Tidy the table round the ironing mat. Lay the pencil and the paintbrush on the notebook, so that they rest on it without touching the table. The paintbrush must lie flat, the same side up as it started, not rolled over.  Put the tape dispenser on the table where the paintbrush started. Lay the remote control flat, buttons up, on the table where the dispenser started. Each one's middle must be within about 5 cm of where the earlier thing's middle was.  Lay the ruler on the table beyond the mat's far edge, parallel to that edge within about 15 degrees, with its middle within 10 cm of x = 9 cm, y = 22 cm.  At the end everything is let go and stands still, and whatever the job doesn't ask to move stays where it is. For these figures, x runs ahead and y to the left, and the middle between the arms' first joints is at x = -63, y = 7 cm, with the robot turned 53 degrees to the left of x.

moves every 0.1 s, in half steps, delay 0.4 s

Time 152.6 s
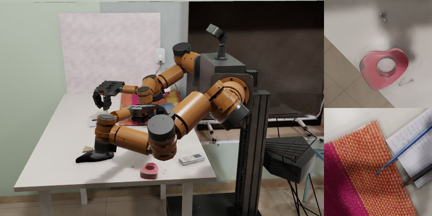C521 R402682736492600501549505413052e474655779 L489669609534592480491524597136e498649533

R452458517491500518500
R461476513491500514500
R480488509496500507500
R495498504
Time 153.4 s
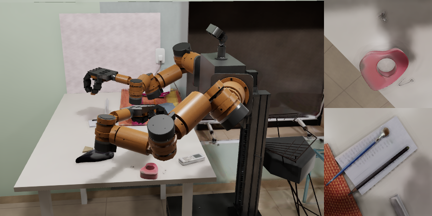C521 R385661741470595488548505412052e469654786 L489669609534592480491524597136e498649533

L483506463505496508500
L470520431509492515500
L457534407512490522500
L458554402511490524500
L459568408509490523500
L471588430508492514500e520536494
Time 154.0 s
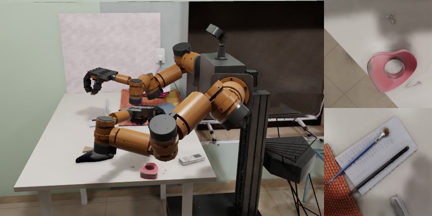C521 R385661741470595488548505412052e469654786 L486670603529594484488520597136e500648529

L481604452506494509500e510548514
L492592479
L502572494
L503550499
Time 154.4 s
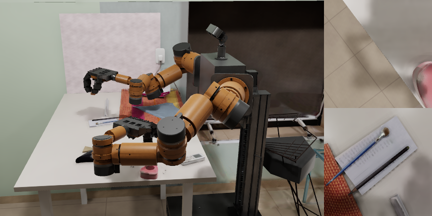C521 R385661741470595488548505412052e469654786 L477683584512599494479509597136e507649522

L502534501
L500520504500500500486
L501510510500500500486
L501506510500500500468
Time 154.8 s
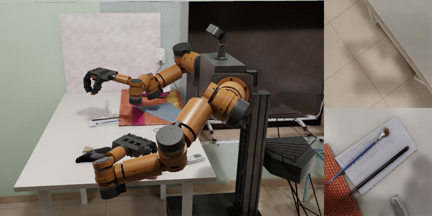C521 R385661741470595488548505412052e469654786 L475701579509599496477506597136e508657525

L501506510500500500469
L500504507
Le497490498
L500496500e498486496
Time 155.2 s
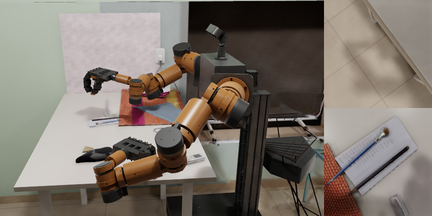C521 R385661741470595488548505412052e469654786 L475705581510599496477506597109e508658527

L501492498
L500484500
L498480499
L498464499
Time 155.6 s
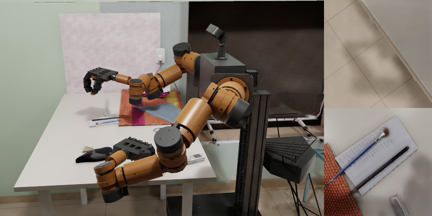C521 R385661741470595488548505412052e469654786 L475706582509599496477506597091e508658526

L500450500
L500452500
L498456499
L498476499
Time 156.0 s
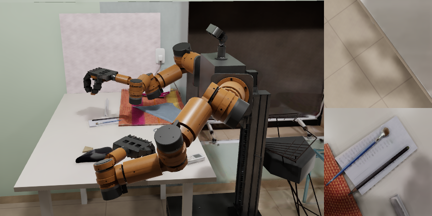C521 R385661741470595488548505412052e469654786 L475701582510599496477506597091e508656525

L498494499
hold
hold
L493500512500498500500
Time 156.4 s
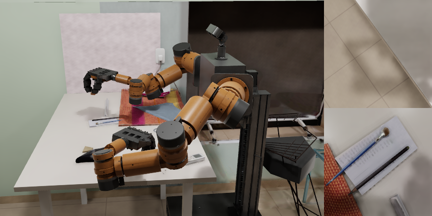C521 R385661741470595488548505412052e469654786 L475692582510599496477506597091e508652522

L483500523500494500500
L467500545500488500500
L452498564500484500500
L444494578500482500500
L439492585500480500500
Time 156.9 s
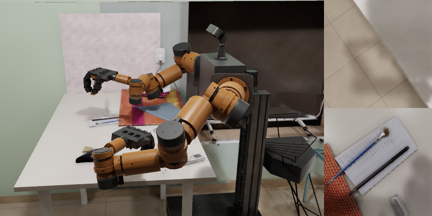C521 R385661741470595488548505412052e469654786 L474692583510599496475506597091e507652523

L438490586500478500500
L438488586502478501500
L438488586501480503500
L438488586500480500500
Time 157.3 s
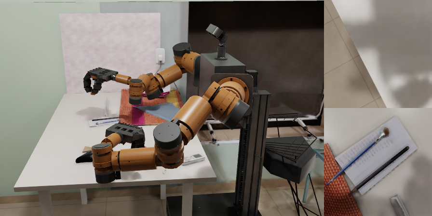C521 R385661741470595488548505412052e469654786 L463691598511599497463507593091e504655528

L438490586500478500500
L437492588500478500500
L438498586500480500500
L438502586502480501500
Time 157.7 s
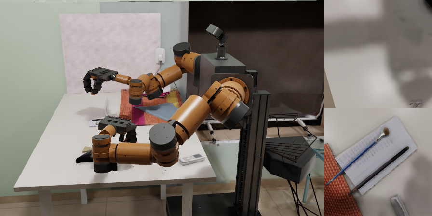C521 R385661741470595488548505412052e469654786 L449689616511599499448507585091e500657536

L441512586502480501500
L441524586500482500500
L451542573500484500500
L462554564500488500500
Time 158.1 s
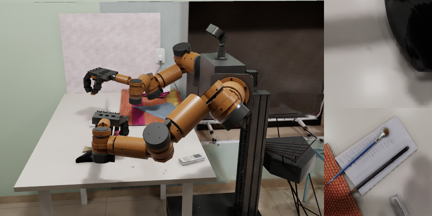C521 R385661741470595488548505412052e469654786 L435689635511599500434507575091e495659548

L481554533501494498500
L497546512
L501536503
L501522503
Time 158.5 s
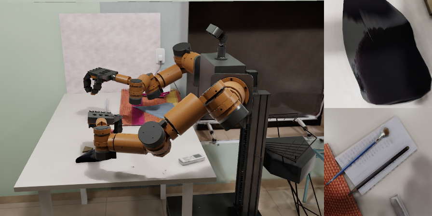C521 R385661741470595488548505412052e469654786 L423696651510599501425507565091e492661561

L502508497500500500532
L506496494500500500532
L505492492500500500521
L504492493500500500510
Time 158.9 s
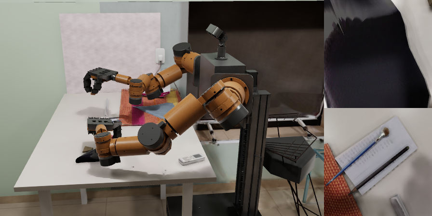C521 R385661741470595488548505412052e469654786 L422705654510599502424507564091e493663568

L502486497
L499478497
L498460499
L500444500
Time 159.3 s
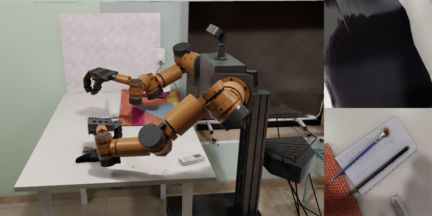C521 R385661741470595488548505412052e469654786 L423704653511599502424507564130e493664566

L498452499
L498466499
L498484499
L498496499
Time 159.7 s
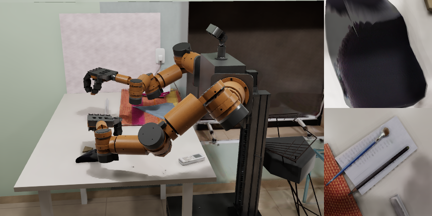C521 R385661741470595488548505412052e469654786 L423697652511599503424507564132e493662564

hold
hold
L513496506501502498500e501504498
L547486520509512494500e507512500
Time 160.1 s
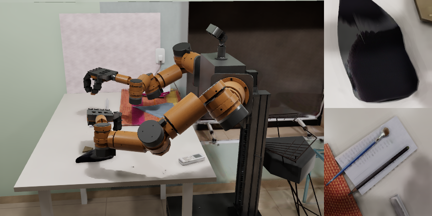C521 R385661741470595488548505412052e469654786 L423692652511599502424507564132e492660562

L590474531516524486500e512524503
L630458535522534481500e518536505
L659444525527542479500e526546504
L680438503528550478500e533552504
L691436474527554479500e537554505
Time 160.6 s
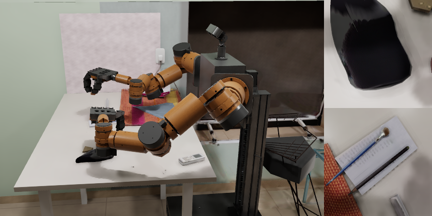C521 R385661741470595488548505412052e469654786 L430689655515599506429506570132e493662562

L692440444525556483500e544556502
L684454418520556487500e548556502
L668472398514554492500e550552503
L650490387508548498500e549548500
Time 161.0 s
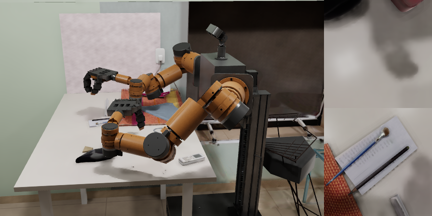C521 R385661741470595488548505412052e469654786 L467676658535592516457500591132e499671563

L629506385505544503500e548542499
L604518395501536506500e543534499
L579524413498528506500e538528500
L556522434498520506500e528520501
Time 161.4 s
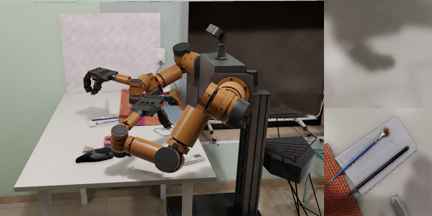C521 R385661741470595488548505412052e469654786 L506667638549587510498490599132e508682564

L531512463498512503500e516510501
L510506488e506504499
hold
hold
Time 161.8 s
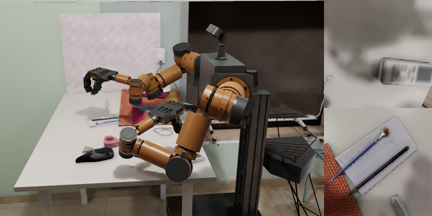C521 R385661741470595488548505412052e469654786 L527671617546589497524490597132e517689563

hold
hold
L497502498499488502477
L496506495500474504477
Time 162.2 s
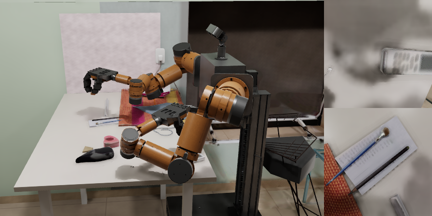C521 R385661741470595488548505412052e469654786 L529672614545589495527491596132e519690562

L492520490498454506476
L489532488497436505477
L488554485494430506500
L488574485492430505500
L493590489493448500500
L496602491496464500500
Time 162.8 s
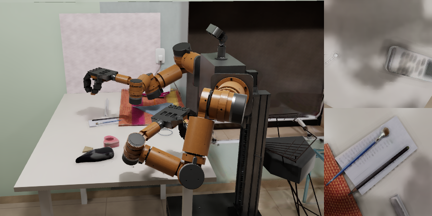C521 R385661741470595488548505412052e469654786 L527675613542591507501492600085e529694555

L500582496498482499500
L504564498
L502544501
L502528501e506506520
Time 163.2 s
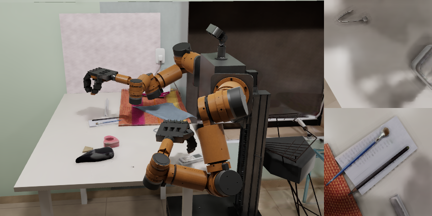C521 R385661741470595488548505412052e469654786 L525692611532593519459495591085e555700548

L501518503500500500486e501506522
L497510508500498500486
L496506510500500500468
L496504510500500500468
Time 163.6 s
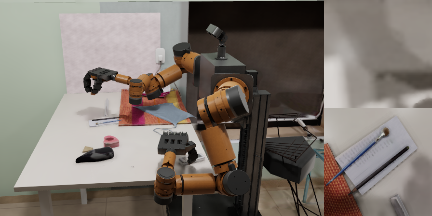C521 R385661741470595488548505412052e469654786 L525703610531593520454496589085e564700550

L497502505
L500502500500500500505
L500496500
L500492500
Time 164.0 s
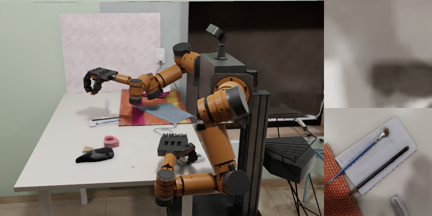C521 R385661741470595488548505412052e469654786 L524706612532593520454496589041e564701553

L500482500
L500474500
L498468499
L498462499e484504511
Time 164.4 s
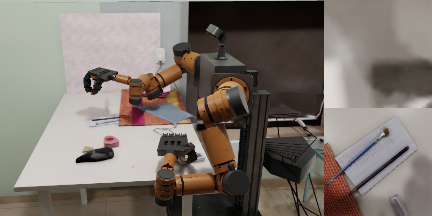C521 R385661741470595488548505412052e469654786 L524706612532593520454496589040e564701554

L499478502e489504514
L496496502
hold
hold
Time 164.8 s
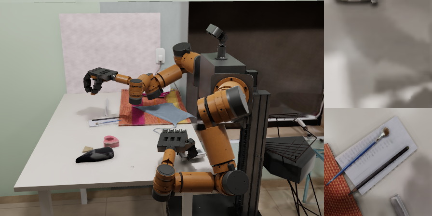C521 R385661741470595488548505412052e469654786 L525700612532593520454497589040e562701553

hold
L490500494500498500500
L477500488500496500500
L452500475500490500500
L434500463500486500500
L420498454500484500500
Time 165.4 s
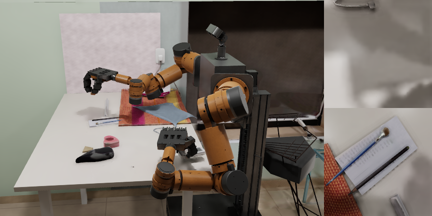C521 R385661741470595488548505412052e469654786 L524698612532593520454496589040e560702554

L411496451500484500500e443490481
L409496449500484500500e441486481
L409494449500482500500
L407496448500482500500
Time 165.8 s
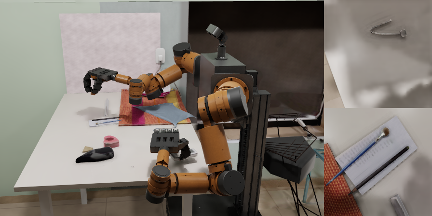C521 R385661741470595488548505412052e469654786 L513698606530593523447496585040e554701551

L406500450500482500500
L416510457500484500500
L423518461500484500500
L453528477500490500500
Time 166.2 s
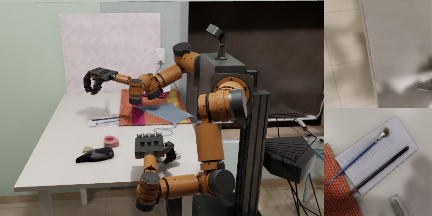C521 R385661741470595488548505412052e469654786 L493698595527593527436496577040e543698546

L484536492
L497530498
L498522499
L501508498500500500528
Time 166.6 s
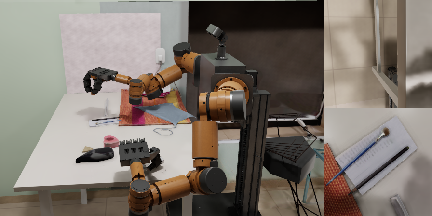C521 R385661741470595488548505412052e469654786 L476701586523593530428496569040e534694542

L505496496500500500528
L503492495500500500519
L503492495500500500509
L502480497
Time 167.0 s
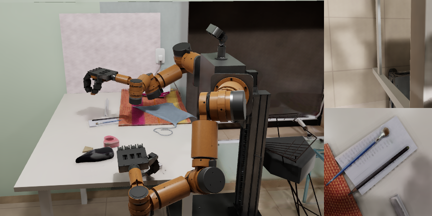C521 R385661741470595488548505412052e469654786 L475706585523593530427496568049e533693542

L501466498
L498438499499500502518
L498414499498500503518
L493402496490498508519
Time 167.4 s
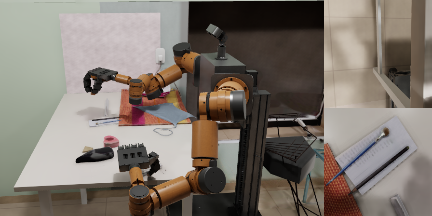C521 R385661741470595488548505412052e469654786 L475704584523593530427496569077e533693542

L488396493484498511512
L488422490481500514500
L488448490480500513500
L492474495489500507500
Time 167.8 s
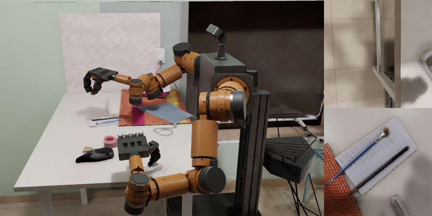C521 R385661741470595488548505412052e469654786 L476692584523593529427497569095e532692540

L497494498
hold
hold
hold
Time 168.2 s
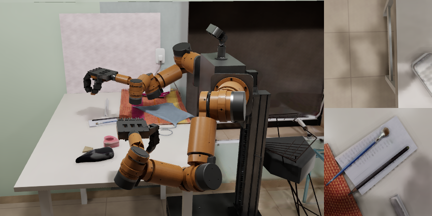C521 R385661741470595488548505412052e469654786 L473675582515598516427500568107e525685534

hold
hold
hold
hold
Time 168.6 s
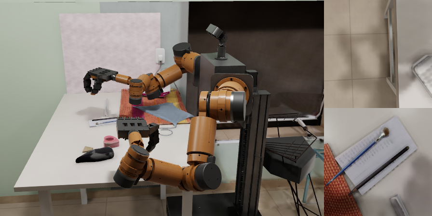C521 R385661741470595488548505412052e469654786 L473674582514598516427500568107e524685533

hold
hold
hold
hold
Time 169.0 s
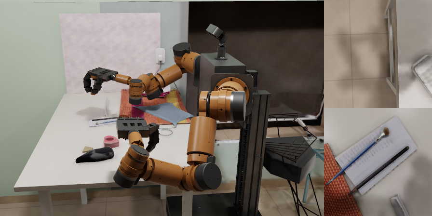C521 R385661741470595488548505412052e469654786 L473674582514598516427500568107e524685533

hold
hold
hold
hold
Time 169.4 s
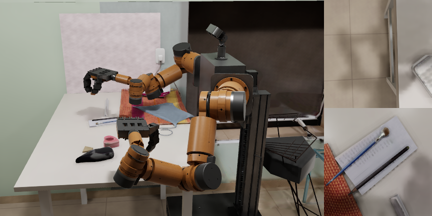C521 R385661741470595488548505412052e469654786 L473674582514598516427500568107e524685533

done
